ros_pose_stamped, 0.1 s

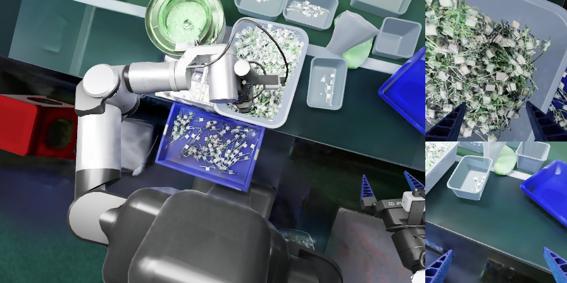R 243 -418 212, 74 30 -60, 40 -92 2, 103. L 378 8 141, 7 -24 -97, -94 -33 2, 70. Camera 240 -38 1000, -5 14 -99, 27 -95 -15
right_pose: {position: {x: 0.2429, y: -0.4183, z: 0.2122}, orientation: {x: -0.874, y: -0.187, z: -0.440, w: 0.080}}
right_gripper: {position: 0.1034}
left_pose: {position: {x: 0.3778, y: 0.0080, z: 0.1407}, orientation: {x: 0.810, y: -0.572, z: 0.098, w: 0.081}}
left_gripper: {position: 0.0702}

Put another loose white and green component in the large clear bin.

left_pose: {position: {x: 0.3757, y: 0.0078, z: 0.1754}, orientation: {x: 0.809, y: -0.572, z: 0.105, w: 0.079}}
left_gripper: {position: 0.1000}
